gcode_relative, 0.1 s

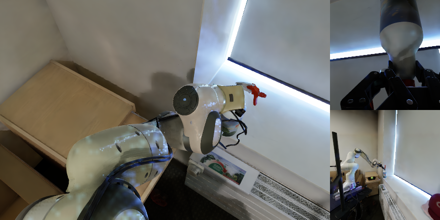R 592 -309 290, 36 -64 -68, 86 51 -2, 42. Camera 150 6 1024, 51 -8 -85, -15 -99 0

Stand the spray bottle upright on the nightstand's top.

G91 G1 X-4.5 Y27.8 Z1.2 A-0.1 B-0.3 C2.9 S3.1
